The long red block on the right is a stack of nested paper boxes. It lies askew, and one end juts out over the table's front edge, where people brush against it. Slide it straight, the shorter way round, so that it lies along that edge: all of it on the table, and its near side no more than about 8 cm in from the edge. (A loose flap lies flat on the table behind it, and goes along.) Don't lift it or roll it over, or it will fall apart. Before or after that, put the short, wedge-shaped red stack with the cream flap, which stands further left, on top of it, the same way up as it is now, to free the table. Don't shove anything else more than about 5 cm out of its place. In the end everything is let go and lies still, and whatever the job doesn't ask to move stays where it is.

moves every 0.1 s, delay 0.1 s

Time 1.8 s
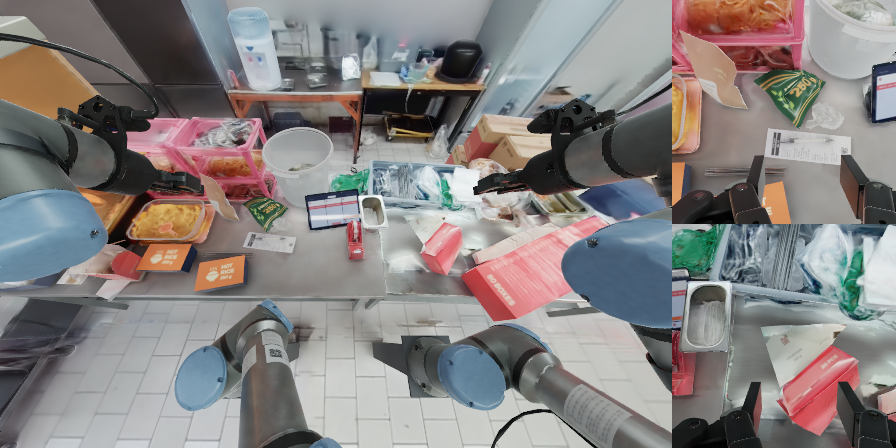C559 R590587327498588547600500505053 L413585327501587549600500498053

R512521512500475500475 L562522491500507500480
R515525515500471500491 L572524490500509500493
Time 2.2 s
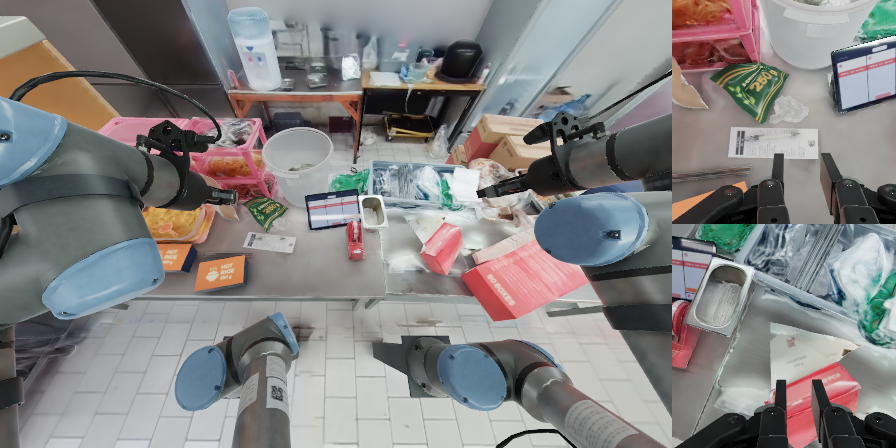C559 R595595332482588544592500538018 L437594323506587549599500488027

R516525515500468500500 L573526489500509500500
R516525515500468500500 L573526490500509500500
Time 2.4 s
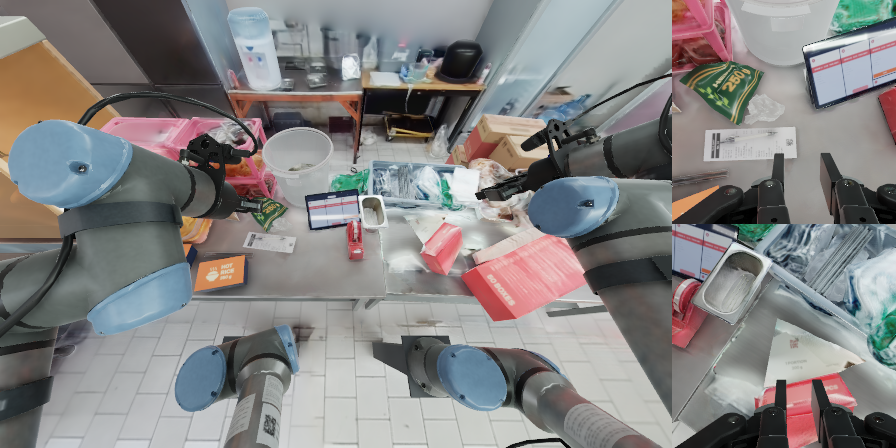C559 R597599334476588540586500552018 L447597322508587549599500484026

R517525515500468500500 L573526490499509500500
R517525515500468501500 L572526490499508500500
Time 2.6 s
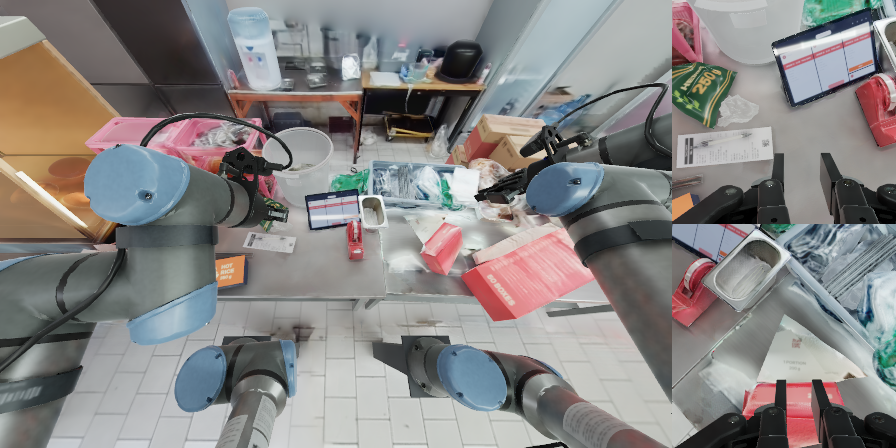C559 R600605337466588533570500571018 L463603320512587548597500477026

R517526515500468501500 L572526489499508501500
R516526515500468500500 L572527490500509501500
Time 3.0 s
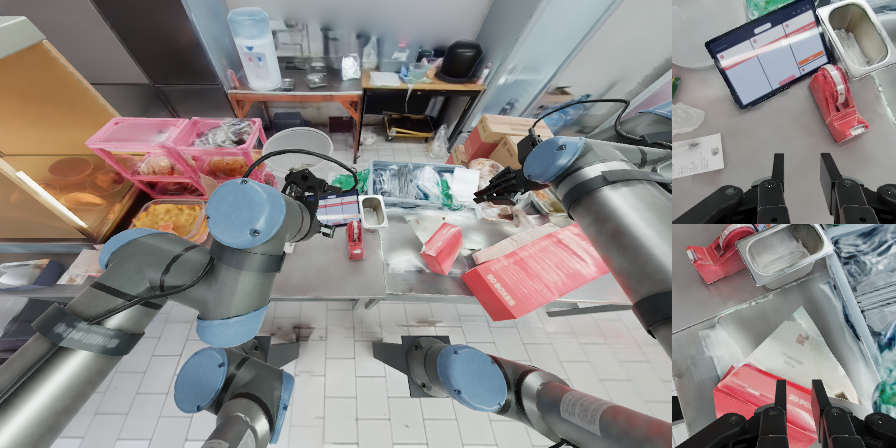C559 R606614343456588517536500593018 L489612316516587546594500467026

R517525515500468501500 L573526489500508500500
R517526515500468500500 L573525490500509500500
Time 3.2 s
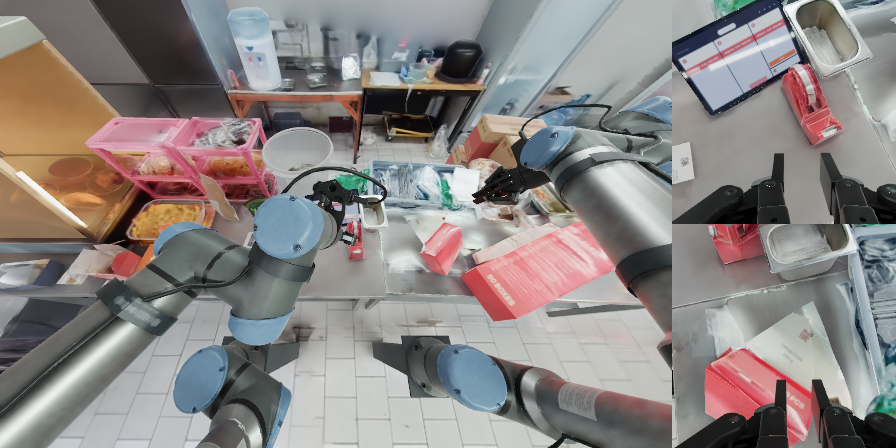C559 R609618345453588508517500598018 L502617314519587545592500462026

R517526515500468500500 L573525490500509500500
R518526515500468500500 L573526490500509500500
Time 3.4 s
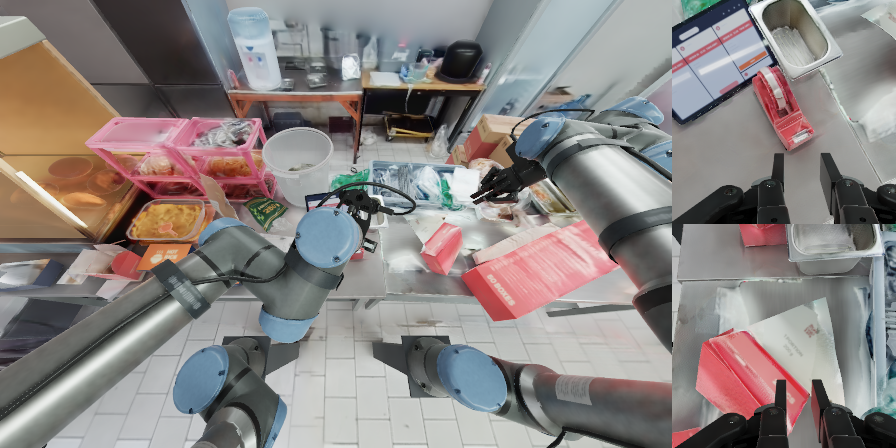C559 R612622347452588501502500600018 L512621313520587544591500458026

R518526515500468500500 L573525490500509500500
R517526515500468500500 L573525490500509500500
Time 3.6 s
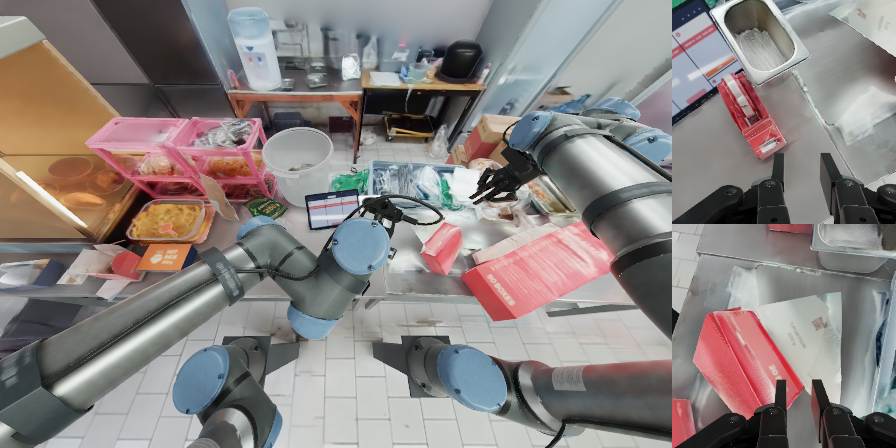C559 R616628351453588489477500597018 L528626311523587543588500452026

R517526514500468500500 L573525490500509500500
R517526515500468501500 L573526489500508500500
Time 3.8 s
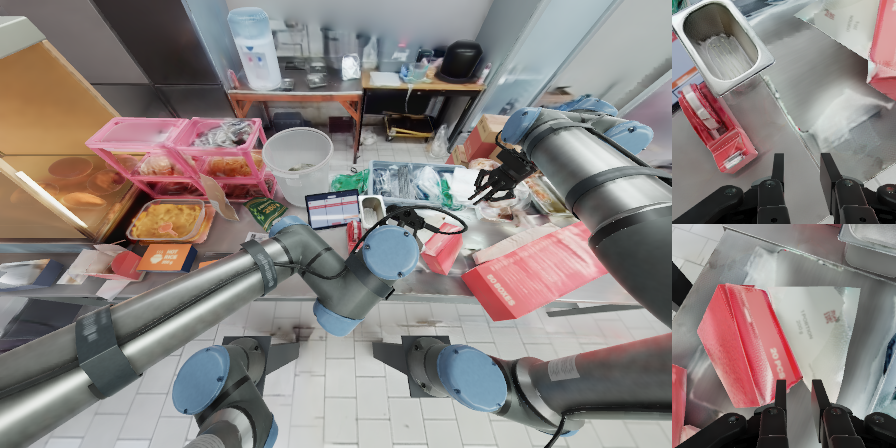C559 R619632353457588480459500591018 L541631309526587541585500447026

R517527515500468500500 L572526490500508500500
R515529513500471500500 L571526491500508500500
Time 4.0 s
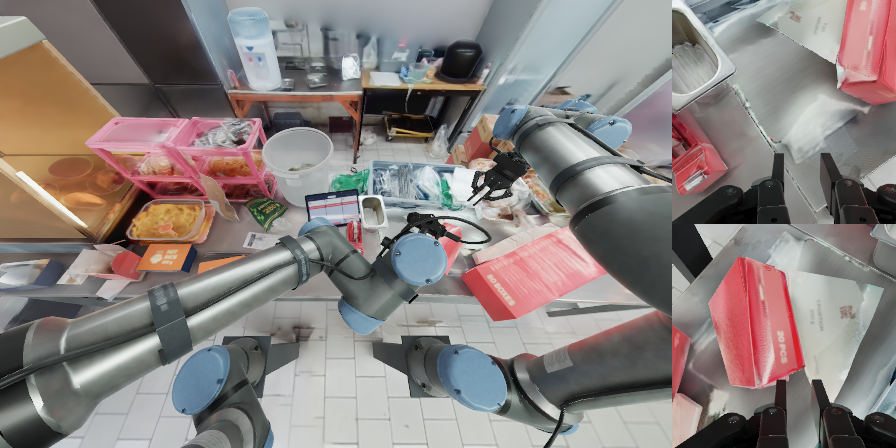C559 R622637356461588472441500581018 L554636307528587540582500443026

R512530509500473500500 L569527492500509500500
R506532502499480500500 L558531497499507500500
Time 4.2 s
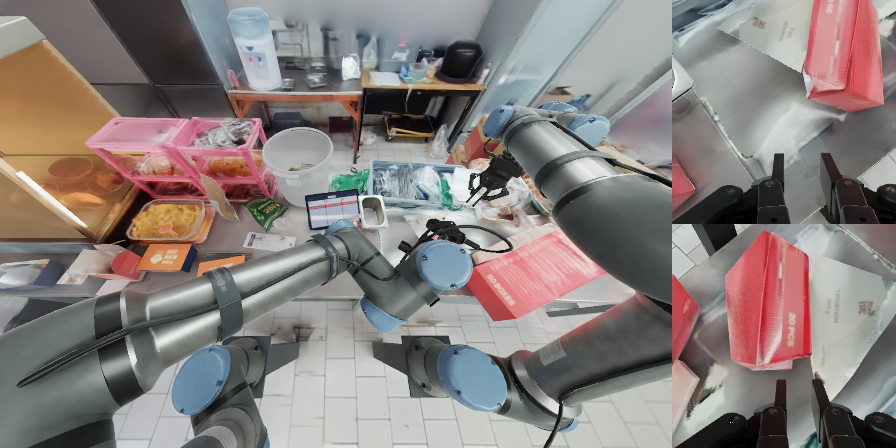C559 R625642358467588466428500569018 L567640305530587538579500438026

R501534498499486500500 L548536501499505500500
R497531494500493500500 L531535506
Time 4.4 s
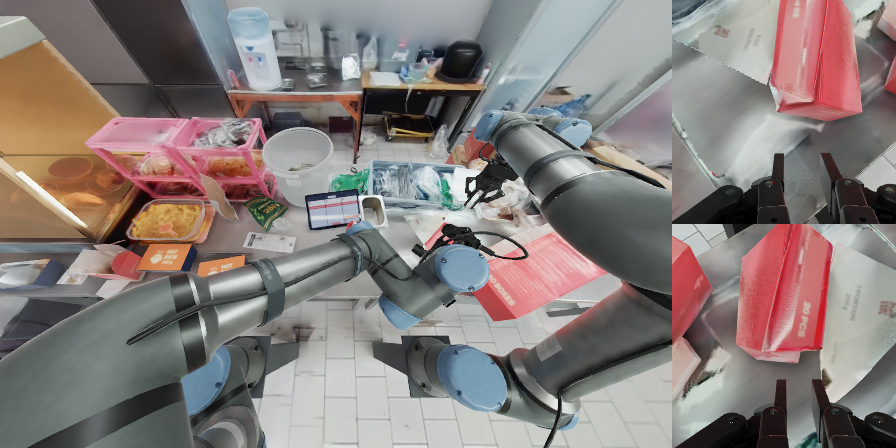C559 R626647358471588461420500559018 L577646305531588536576500435026

R496527493500497500500 L521532508
R496516494 L509520507
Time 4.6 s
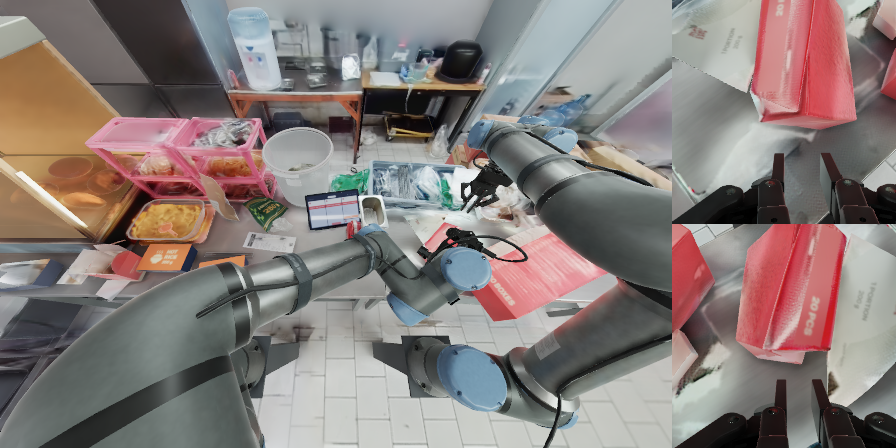C559 R626652358473588460417500556018 L582651306532588536575500434026

R497509497 L505512505
R499502500 L501503502
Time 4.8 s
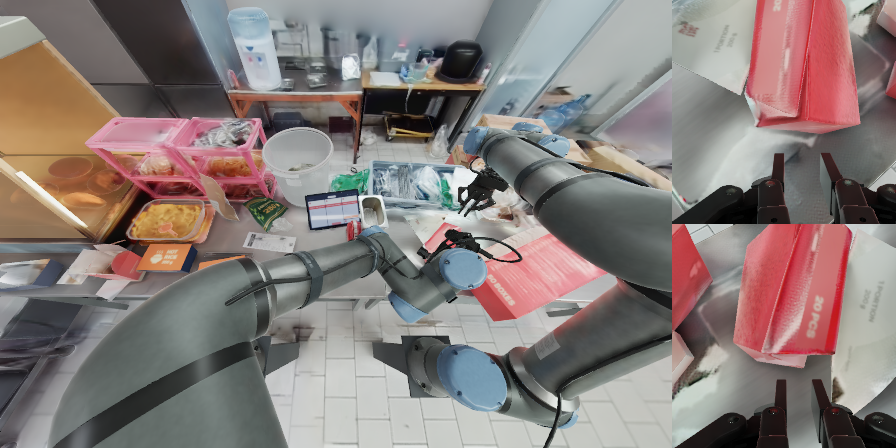C559 R625656356473588460417500556018 L584656307532588536575500434026

L501502501
hold
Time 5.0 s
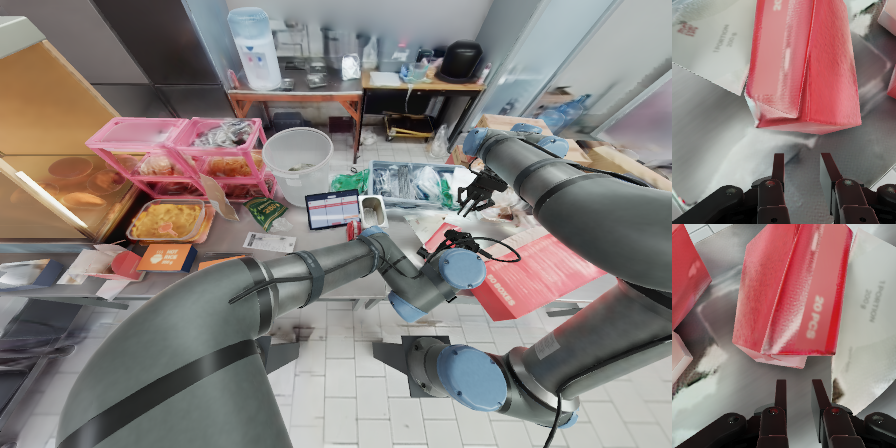C559 R624657356473588460417500556018 L584657307532588536575500434026

hold
R499501500 L501502501
R499503499 L501503501
R498511498 L503510503
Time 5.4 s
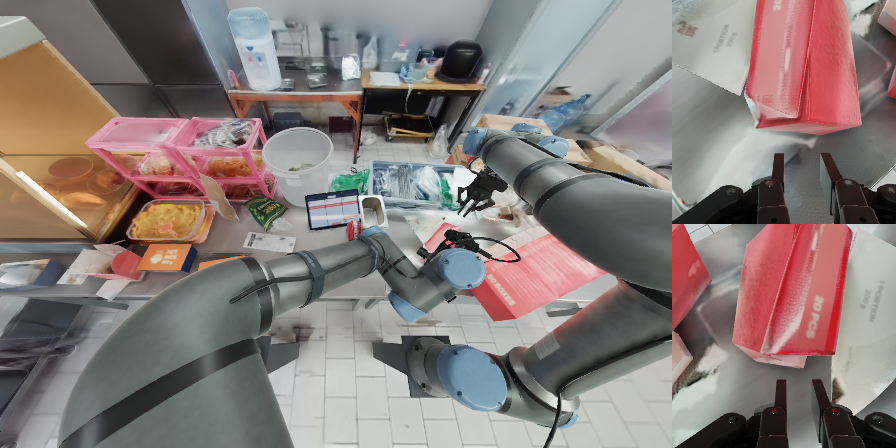C559 R624657356473588460417500556018 L584657308532588536575500434026

R498517497 L504516505
R497524496 L506525508
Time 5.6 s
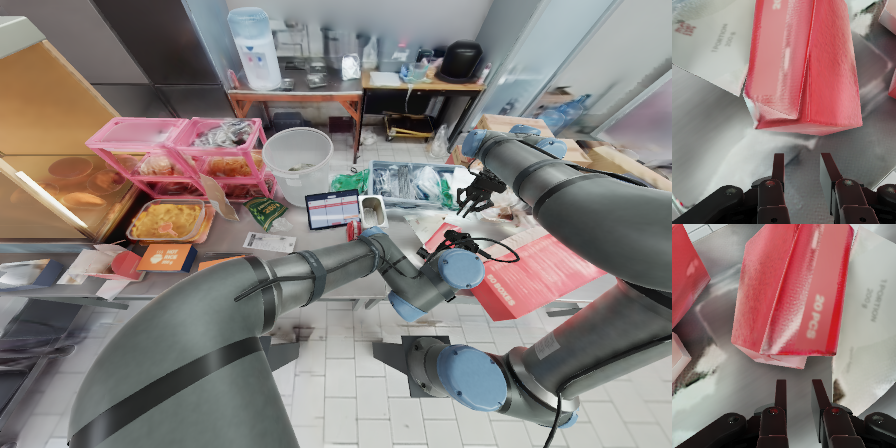C559 R624659356473588460417500556018 L585659308532588536575500434026

R496528494 L506527509
R495528494 L507526509
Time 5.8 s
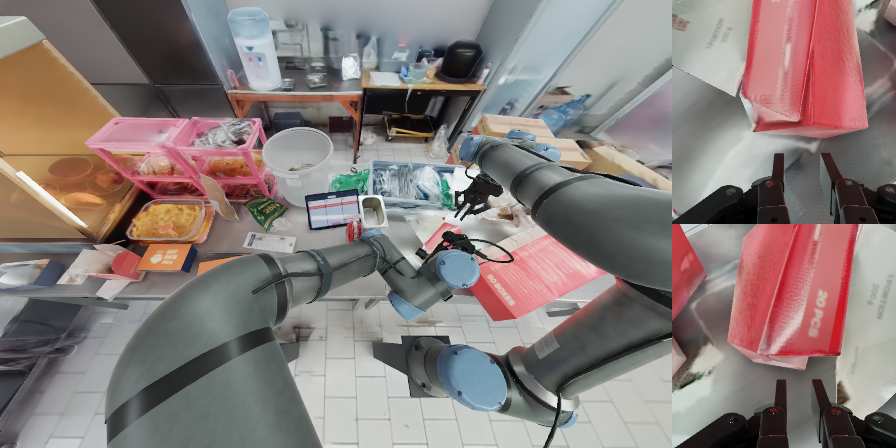C559 R624663355473588460417500556018 L586663309532588536575500434026

R495525493 L507523509
R495517494 L507516508
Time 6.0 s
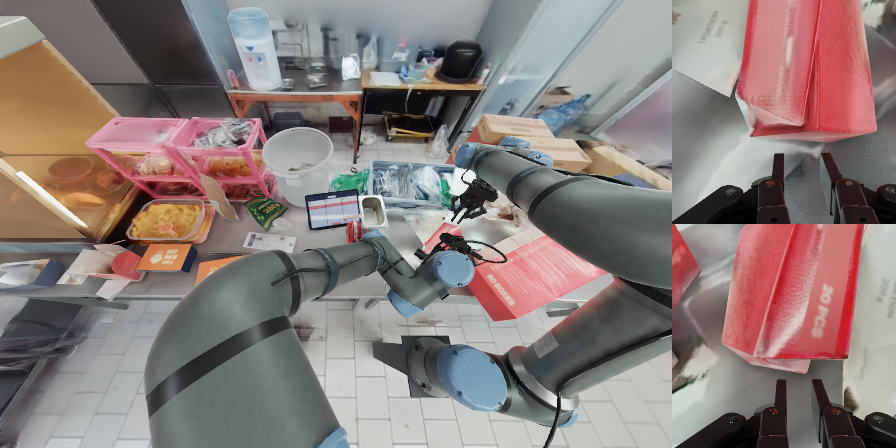C559 R623668354473588460417500556018 L587668311532588536575500434026

R495511493 L506511508
R495505494 L505505507
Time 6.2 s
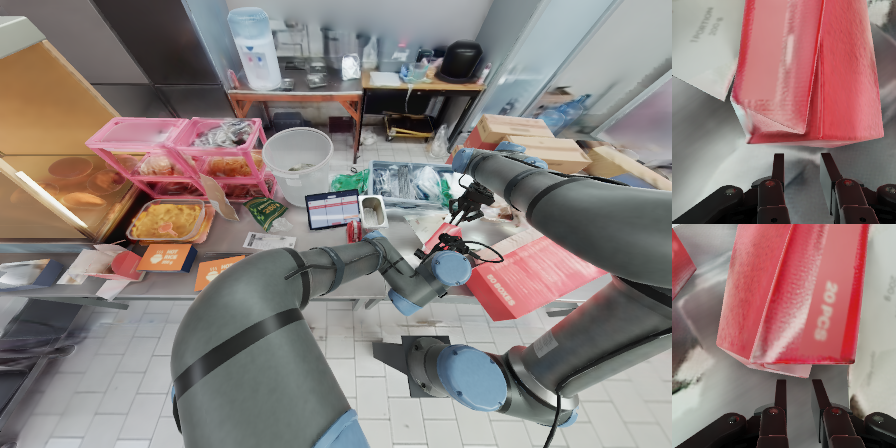C559 R622670353473588460417500556018 L588670312532588536575500434026

R496503494 L504503507
R497501496 L503501504
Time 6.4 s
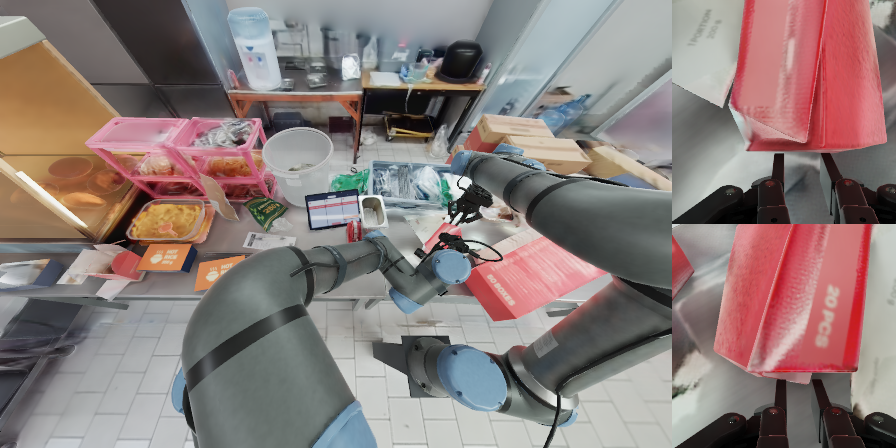C559 R621671352473588460417500556018 L589672314532588536575500434026

R498501498 L501501503
hold
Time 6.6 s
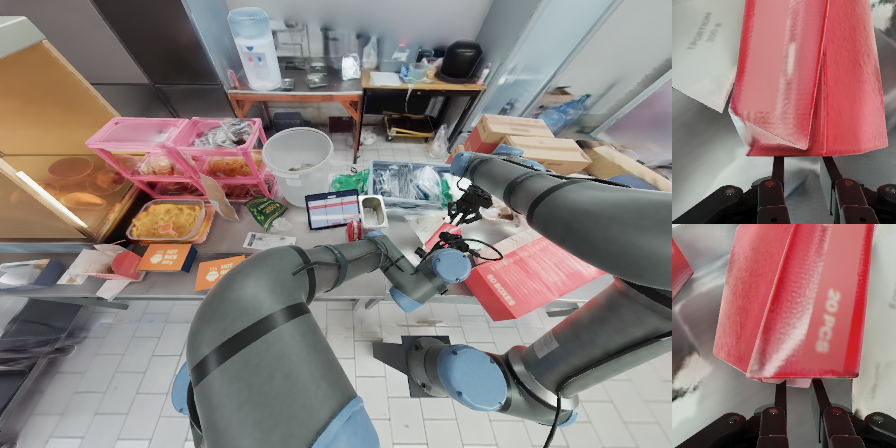C559 R621672351473588460417500556019 L590672314532588536575499434026

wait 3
R498498499 L501498501
R498496498 L501496502
R498486498 L501486502
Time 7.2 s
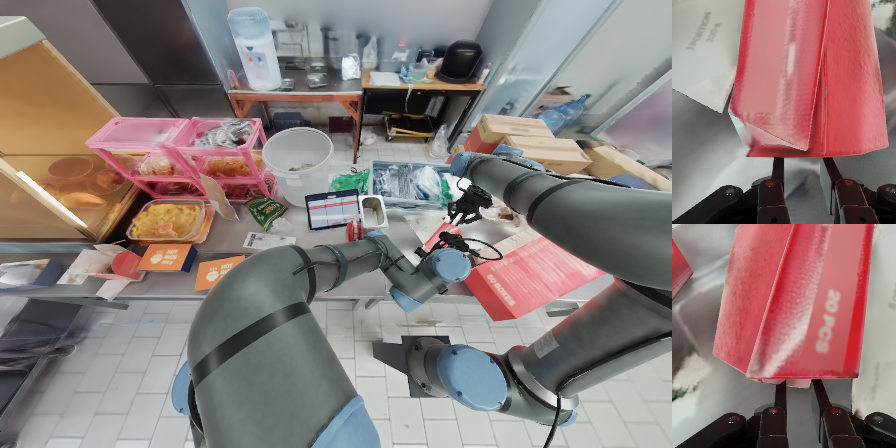C559 R621672351473588460417500556019 L590672314532588536575499434026

R499477498 L501476502
R499464498 L501460503501501500500
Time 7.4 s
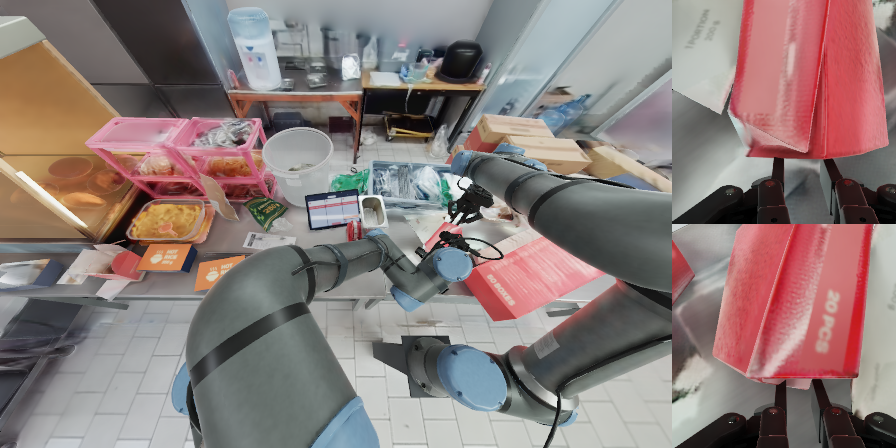C559 R621669351474588460417500556019 L590670314531588535575500434026

R500457498500501501500 L501453503501502500500
R504452496500505501500 L500447505501506499500
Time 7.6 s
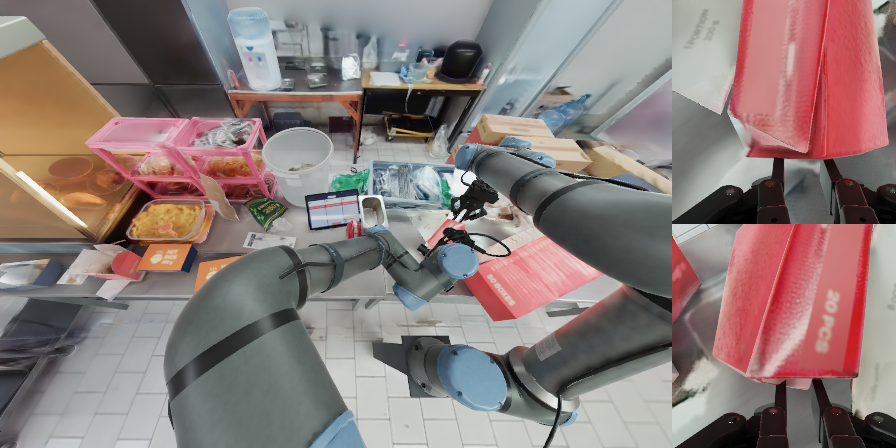C559 R621663351474588460417500556019 L590664314531588535575500433026

R508452494499509501500 L500447507501508499500
R512454492499513500500 L499450510501512499500
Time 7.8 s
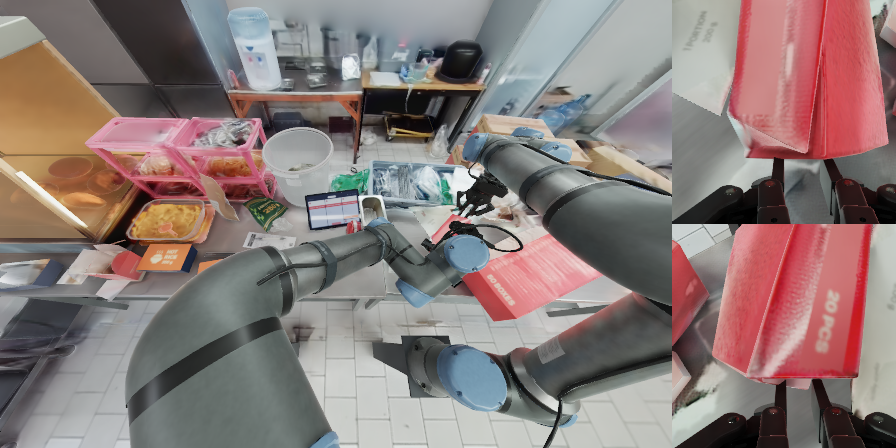C559 R622654350472588461419500558019 L590655315533588534572500431026

R514457491499514500500 L500454512500514499500
R513465491500514500500 L500462512500513499500
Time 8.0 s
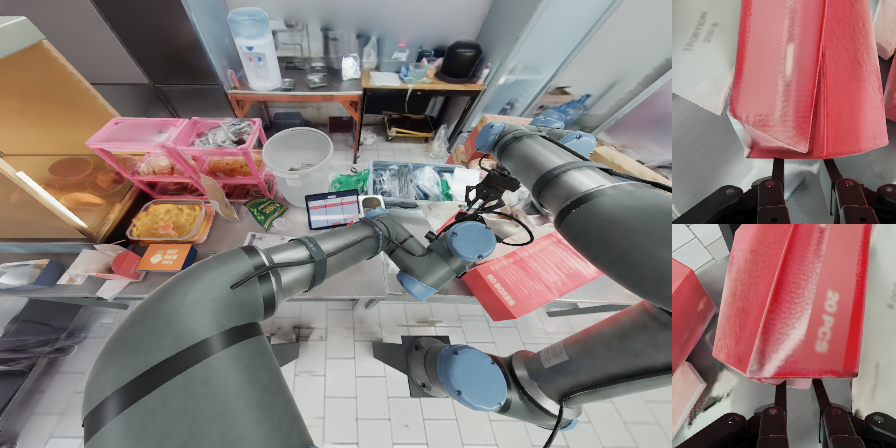C559 R624646349469588463424500565019 L589647316535588532567500425026

R510472492500512501500 L501468510500511499500
R505483494500507501500 L501479506501507500500
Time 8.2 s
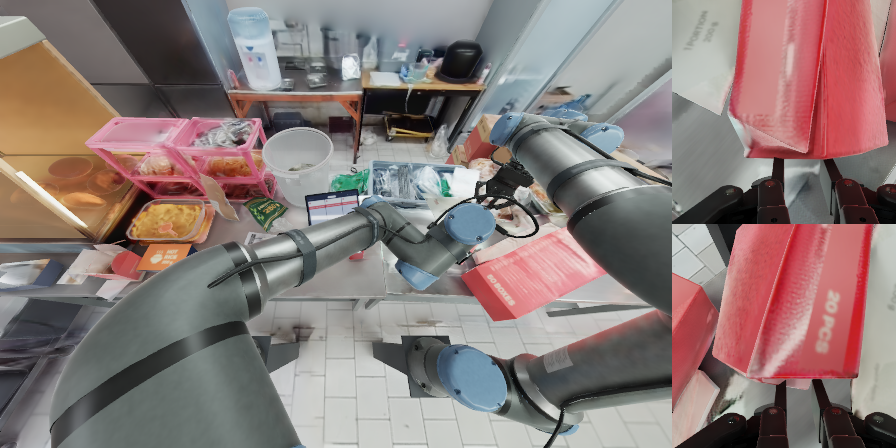C559 R626641348467588466428500570019 L589642318538588529561499421026

R502490496499504501500 L500486505501504499500
R499496498 L501493503
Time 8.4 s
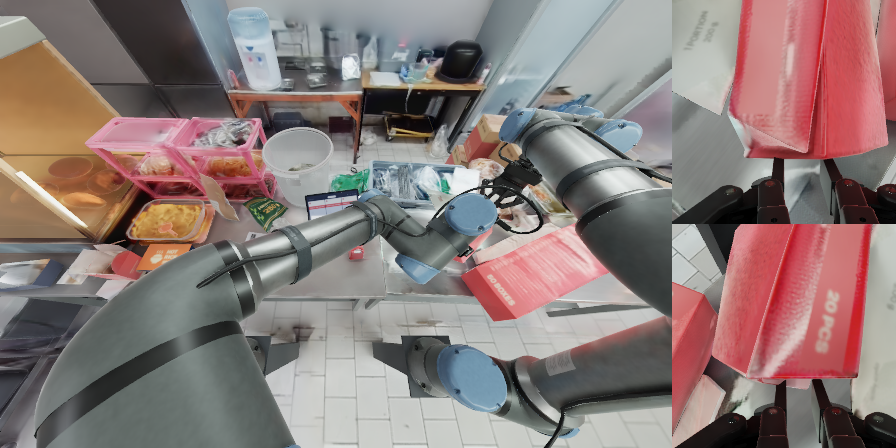C559 R628637347465588468433500574019 L589638319539588527557500418026

R499498498 L501495502
R498500499 L501496501
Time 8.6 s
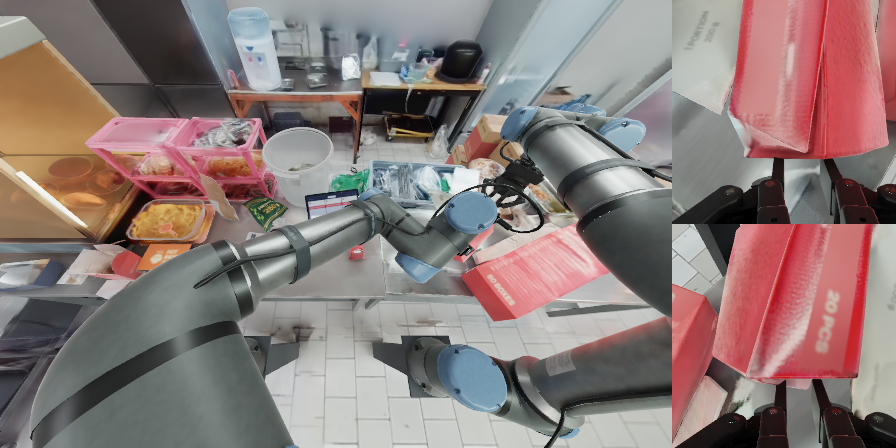C559 R628636347464588468433500574019 L589637319539588527556500417026

R498500499 L501497501
R498500499 L501497501
R498500499 L501497501
R498500498 L501497501
R498500498 L501497501
R500500497 L502496501500501500500
R502500497500501501500 L504496501
R513499492500505501500 L512495501500505500500
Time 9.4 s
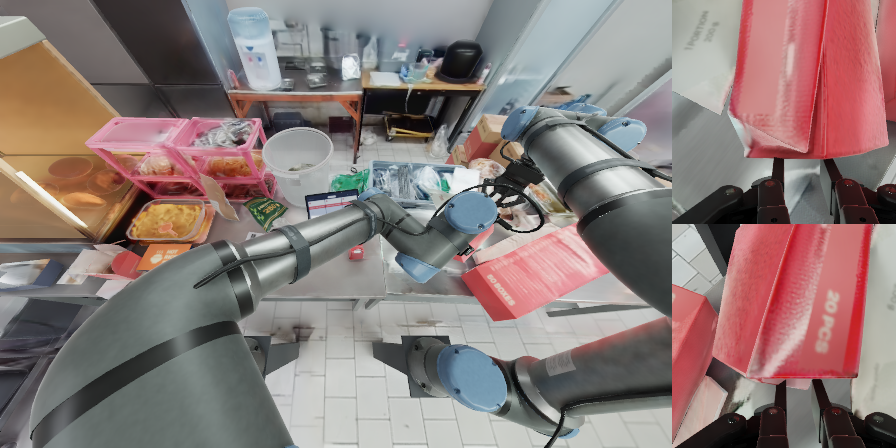C559 R629636347464588468433500575019 L589637319539588526556500417026

R522498488500508500500 L518496501501507499500
R538496480499513500500 L531495500501513499500
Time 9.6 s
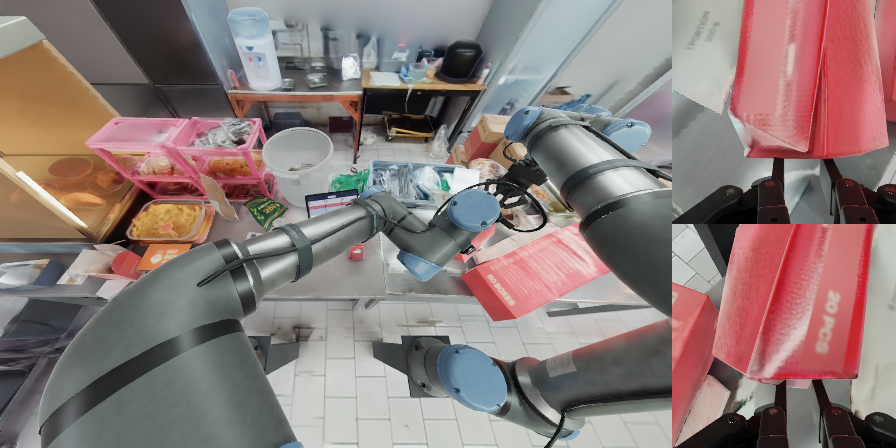C559 R631636346463588469436500576019 L591637319540588525554500416026

R546495476499515500500 L538494500501515499500
R556494470499518501500 L547493499500518499500
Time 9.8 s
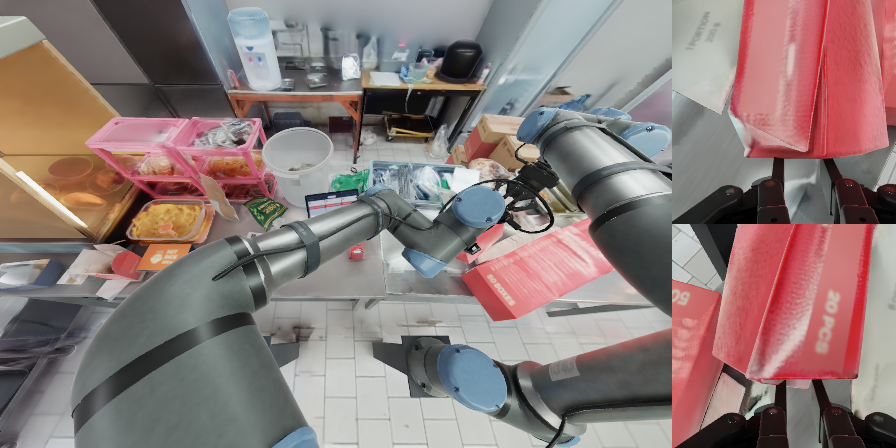C559 R638635342462588472442500581019 L596636319542588522547500412026

R556495469500519501500 L548493498500519500500
R557496466500518501500 L552494493500518500500
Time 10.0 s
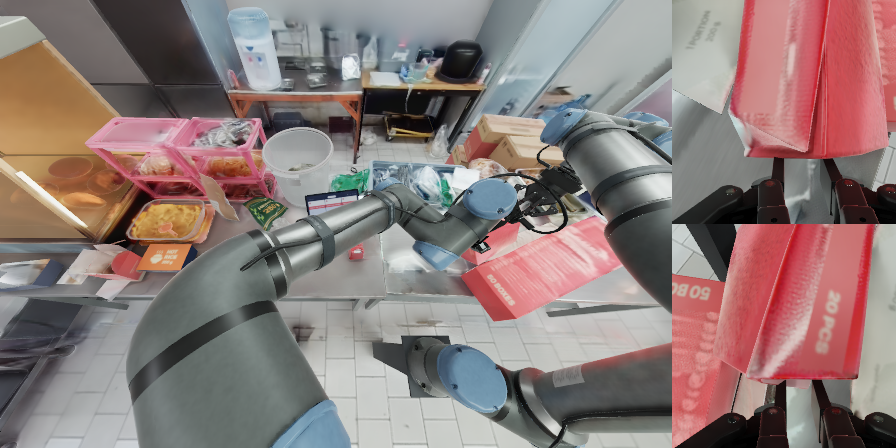C559 R646634339460588476449500586019 L602635319544588519539500408026

R556497465500516501500 L553495489500516500500
R555499462499513501500 L554496482500513499500
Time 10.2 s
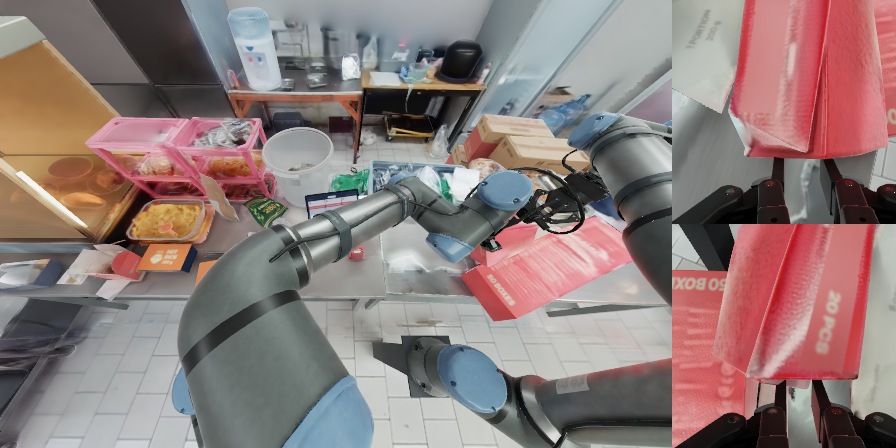C559 R660633331457588482461500592019 L613634318545588512526500403026

R554500460499511501500 L554497478500511499500
R552501459499509501500 L554499474500510499500
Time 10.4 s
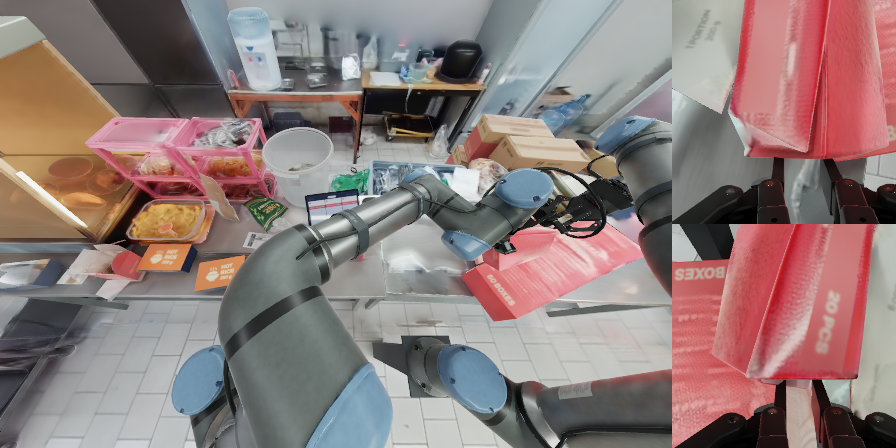C559 R667633326455588485467500595019 L620634316546588509520500402026

R551502460500508501500 L553500473500509499500
R545506464500507501500 L549504474500507499500
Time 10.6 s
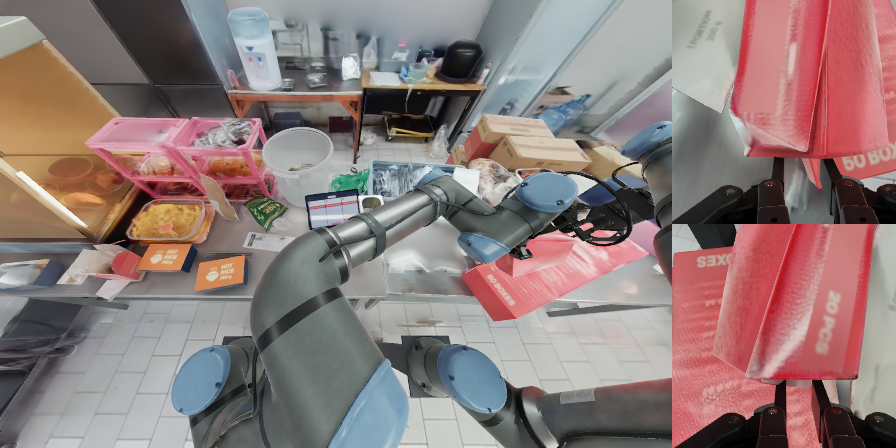C559 R677633319455588487473500596019 L630634312547588507514500401026

R541509469500506501500 L545507476500506500500
R531513477499504501500 L535512481500503500500
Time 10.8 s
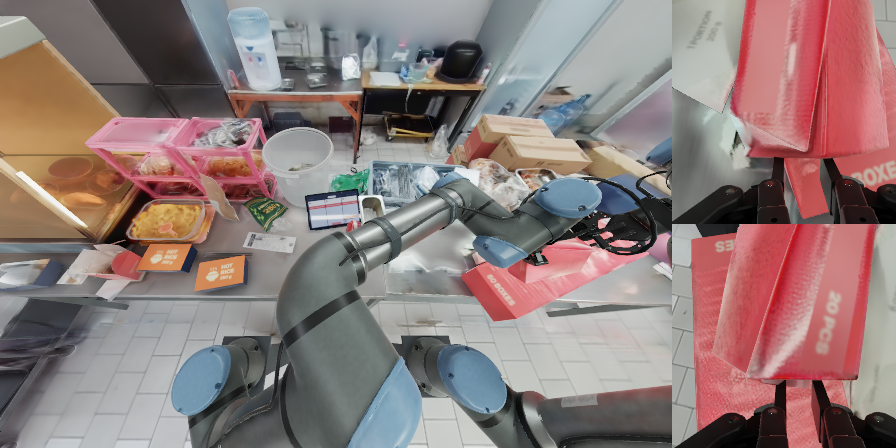C559 R688634311454588490478500598019 L640635307548588504508500400026

R524515483 L529513485
R514517490 L518515489
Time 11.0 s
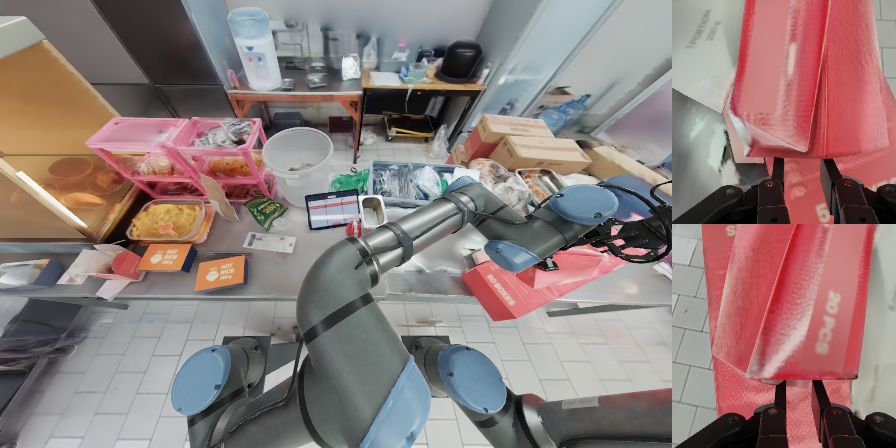C559 R694636307454588491481500598019 L646637304547588503506500400026

R510516494 L514512493
R503513498 L507509495
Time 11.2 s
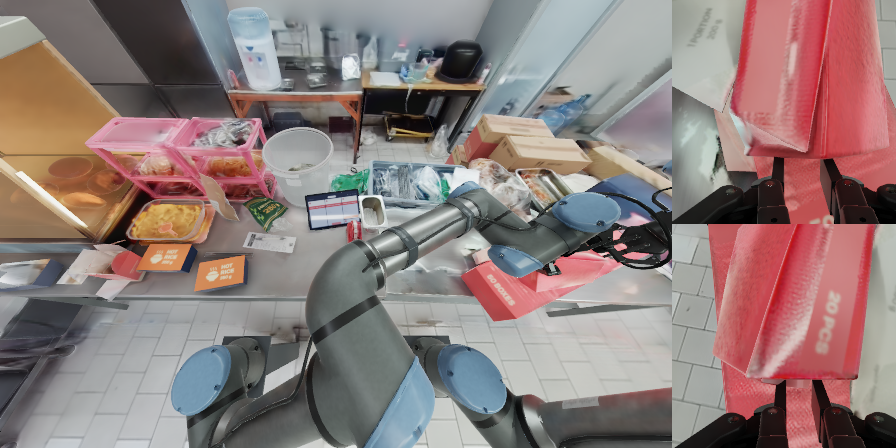C559 R697639305454588491481500598019 L649640302547588503507500400026

R500510498 L505507497
R498506499 L503503498
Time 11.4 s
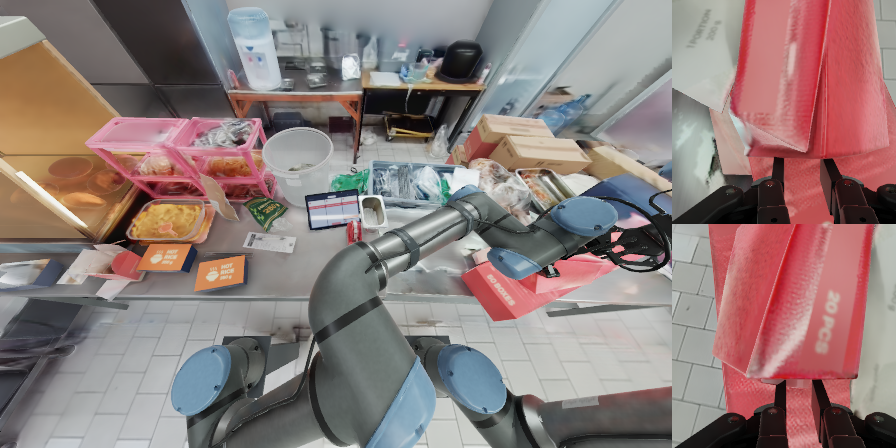C559 R698641305454588491481500598019 L650641302547588503507500400026

R498504499 L502502499
R497502499 L502501498
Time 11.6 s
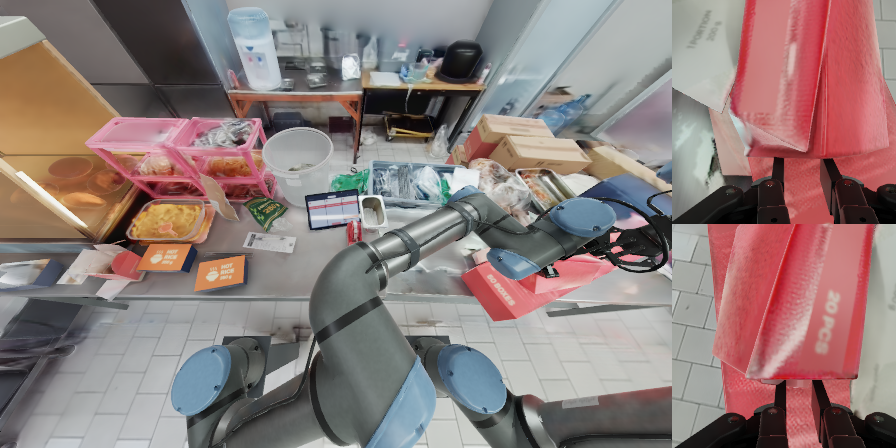C559 R698641305454588491481500598019 L650642302547588503507500400026

R497502499 L502500498
R497502499 L502500498
R497501499 L502500499
R497501499 L502500498
R497501499 L502499498
R497501499 L502499498
R497501499 L502499498
R499501500500500502481 L501499498500501499540
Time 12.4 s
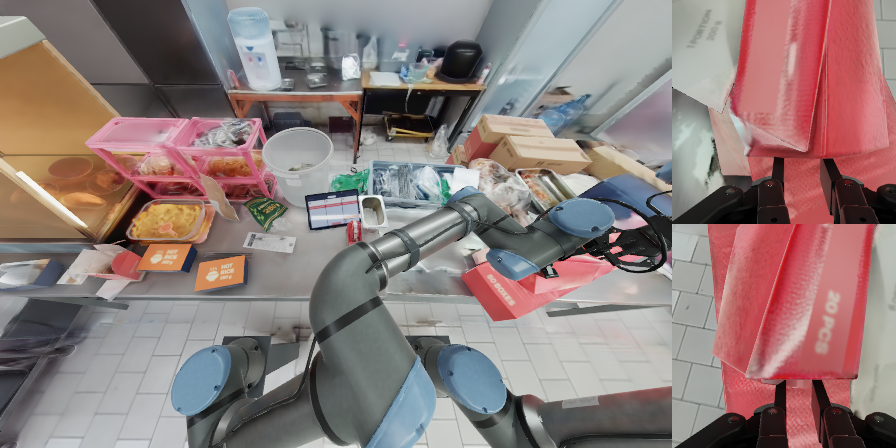C559 R698642305454588491481500598019 L650642302547588503507500400026

R500501500500500502481 L500499498500501499540
R506500500500500502483 L495498498500501499540
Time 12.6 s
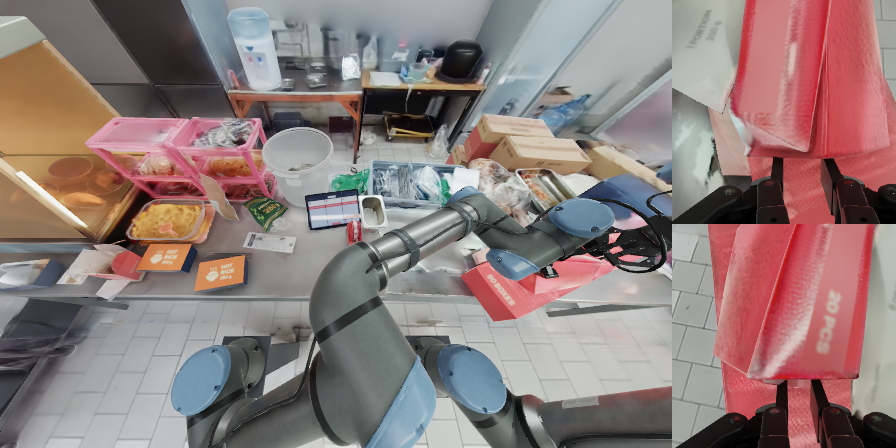C559 R699642305453588491481500598009 L650643302547588503506500400034

R511500500 L490495499500500500540
R519499493501500499500 L480492501500500500534
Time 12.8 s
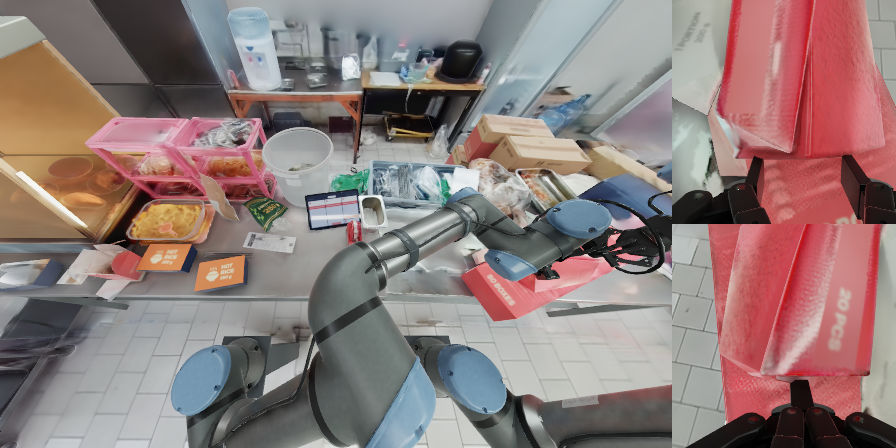C559 R699642305452588491481500598000 L650643301548588503506500400061

R522500486503500499500 L473489502500500500520
R524500471506499497500 L460482505500500499507
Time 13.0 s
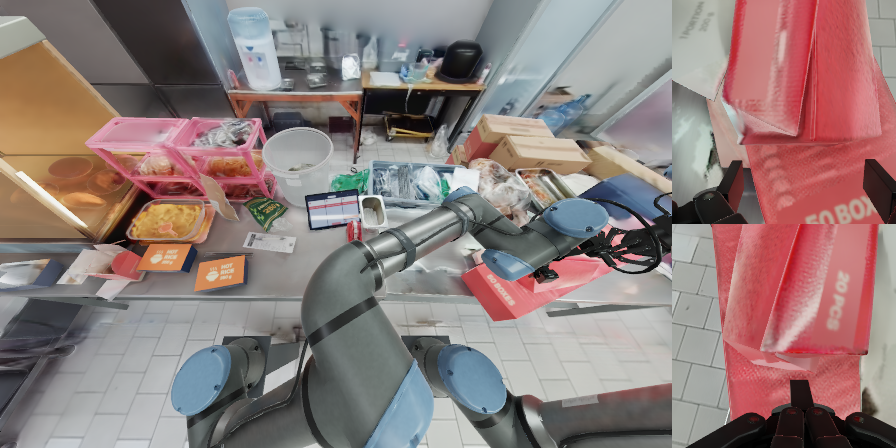C559 R703641304453588492481499598000 L646642301547588502506500400084

R525501462508499497500 L453477507
R523502452509499496500 L445474510500498500500
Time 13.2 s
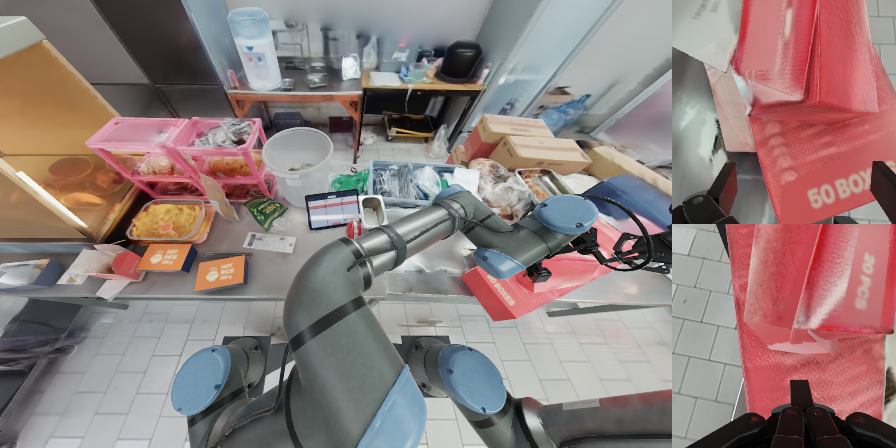C559 R707641299454589495480496598000 L639639302548588502506499400088

R522501451510499496500 L442474511501497500500
R507506453511499495500 L437477512501494500500
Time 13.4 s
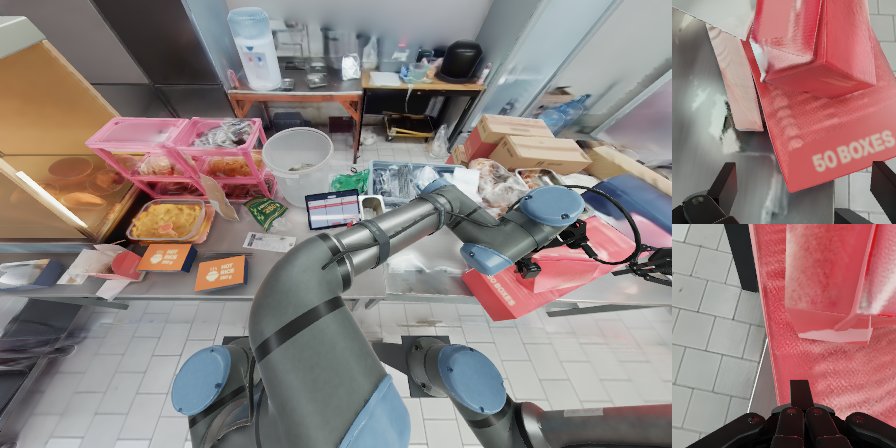C559 R711642290456590500480491597000 L629635304548588503507499400088

R494510457512499495500 L435479514501492499500
R472516463513499494500 L433482514500489500500
